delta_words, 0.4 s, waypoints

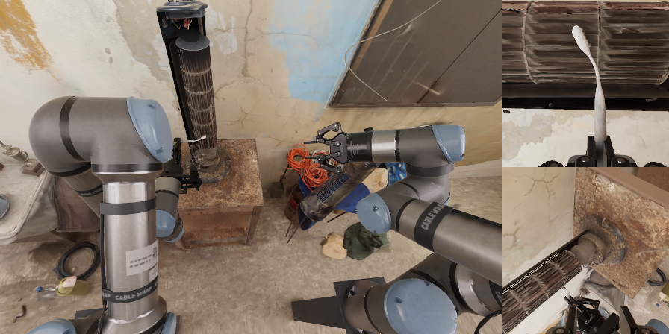R 207 502 391, -73 59 35, 17 65 -74, 40. L -211 626 497, -3 5 100, 0 100 -5, 9. Camera 1303, 6 84 54, 100 -7 0

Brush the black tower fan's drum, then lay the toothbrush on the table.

R right 0 tipaway 0 close 1 L left 1 down 65 near 2 tipaway 0 close 9
